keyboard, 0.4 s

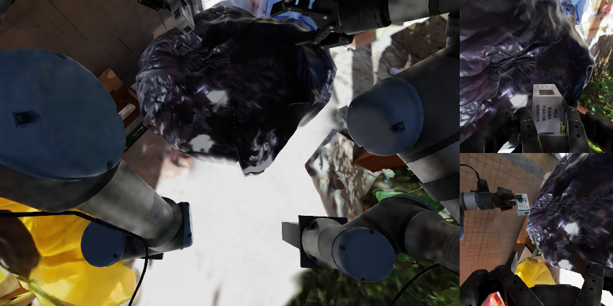R 102 317 345, -64 65 41, 70 71 -4, 82. L -160 460 585, 49 86 12, 84 -50 21, 39. Camera 1183, -2 96 28, 100 2 0

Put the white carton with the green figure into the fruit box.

R> x1 L> a221 f77 w54 k4 q16 j13 x1
